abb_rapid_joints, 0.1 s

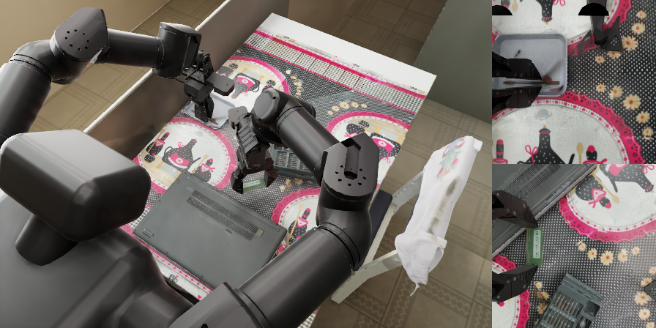R joints -87 -20 98 -78 -128 73 -39, 422 -49 51, 0 0 -100, 76 -65 0, 69. L joints -100 24 -135 -60 44 20 -53, 577 233 18, 5 0 -100, -100 2 -5, 13. Camera 9 -286 933, 45 28 -85, 54 -84 0
T_ROB_R: MoveAbsJ [-87.4,-20.1,97.7,-78.0,-128.3,72.7,-38.9], vmax, fine, tool0;
T_ROB_R: g_MoveTo 68.8;
T_ROB_L: MoveAbsJ [-99.9,24.4,-135.3,-59.8,43.8,20.1,-52.8], vmax, fine, tool0;
T_ROB_L: g_MoveTo 12.6;

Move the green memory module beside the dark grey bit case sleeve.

T_ROB_R: MoveAbsJ [-86.6,-14.6,99.4,-70.6,-131.7,69.3,-40.8], vmax, fine, tool0;
T_ROB_R: g_MoveTo 58.1;
T_ROB_L: g_MoveTo 13.5;
